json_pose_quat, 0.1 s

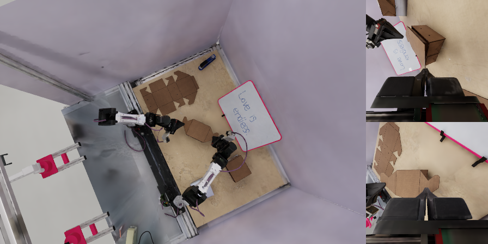R 436 -33 117, 29 68 -67, 57 -69 -45, 0. L 281 137 113, 56 -62 -55, -44 34 -83, 2. Camera 236 43 1490, 4 8 -100, 89 -45 0
{"right": {"position": [0.436, -0.033, 0.117], "rotation": [0.318, -0.884, -0.235, -0.249], "gripper": 0.000}, "left": {"position": [0.281, 0.137, 0.113], "rotation": [0.148, -0.356, 0.806, -0.450], "gripper": 0.002}}

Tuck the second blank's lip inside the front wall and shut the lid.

{"right": {"position": [0.435, -0.035, 0.108], "rotation": [0.331, -0.883, -0.239, -0.232]}, "left": {"position": [0.284, 0.135, 0.110], "rotation": [0.145, -0.349, 0.814, -0.440], "gripper": 0.000}}
